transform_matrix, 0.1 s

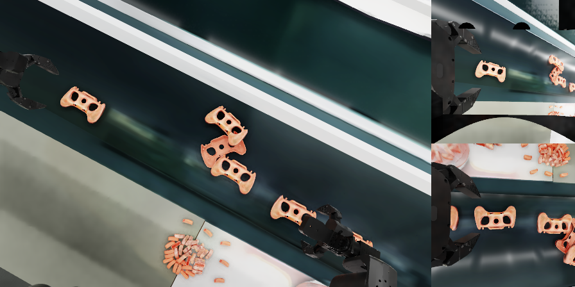R 525 -397 30, -2 18 -98, 99 11 0, 102. L 397 507 99, 14 -38 -91, -95 -32 -1, 102. Camera 445 -85 1050, 12 8 -99, 58 -81 0
right matrix: -0.107 0.994 -0.020 0.525 0.977 0.109 0.183 -0.397 0.184 0.000 -0.983 0.030; gripper: 0.102
left matrix: 0.283 -0.949 0.140 0.397 -0.868 -0.316 -0.383 0.507 0.408 -0.013 -0.913 0.099; gripper: 0.102

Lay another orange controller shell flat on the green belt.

right matrix: -0.104 0.994 -0.019 0.526 0.979 0.106 0.172 -0.381 0.173 0.000 -0.985 0.053; gripper: 0.101
left matrix: 0.283 -0.949 0.141 0.397 -0.868 -0.316 -0.383 0.507 0.408 -0.014 -0.913 0.099; gripper: 0.101
